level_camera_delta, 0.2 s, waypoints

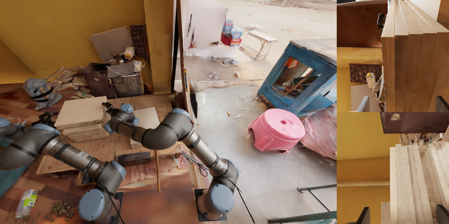R -506 791 719, -87 -1 49, -1 100 0, 88. L -800 795 622, 81 -1 58, 1 100 0, 88. Camera 962, 0 76 65, 100 -1 0

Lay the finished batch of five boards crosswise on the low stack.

R493503501500500499460 L500500500500500500460
